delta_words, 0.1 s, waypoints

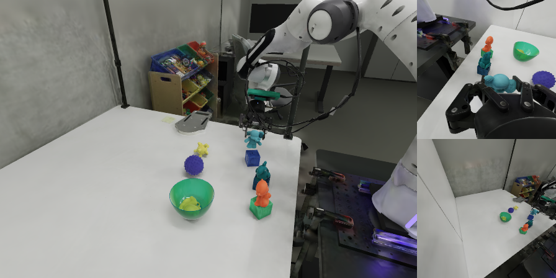R 192 491 793, -14 53 -83, -99 -9 10, 70. Camera 641, 0 53 85, 100 0 0

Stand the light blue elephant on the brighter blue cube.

R right 6 down 13 away 4 tipnear 2 ccw 2 tipright 2 close 40
